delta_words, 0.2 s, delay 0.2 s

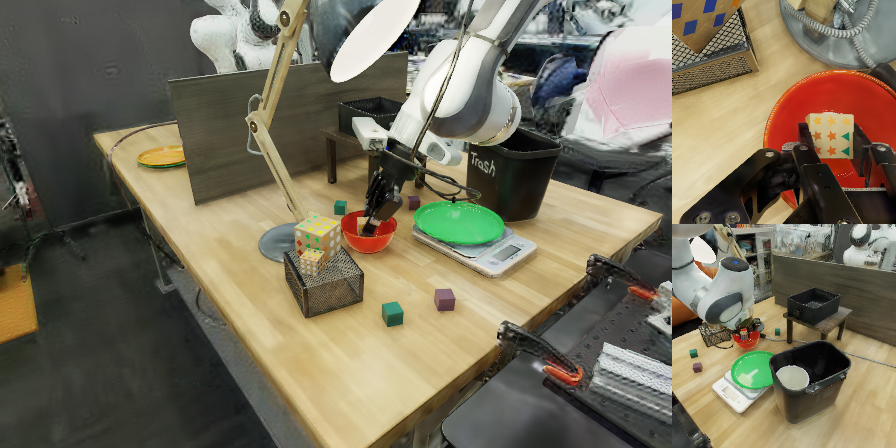R 54 378 667, -43 90 -6, -9 2 100, 30. Camera 434, -1 49 87, 100 2 0

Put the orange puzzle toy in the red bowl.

R left 6 down 17 away 8 tipaway 2 tipleft 1 close 30
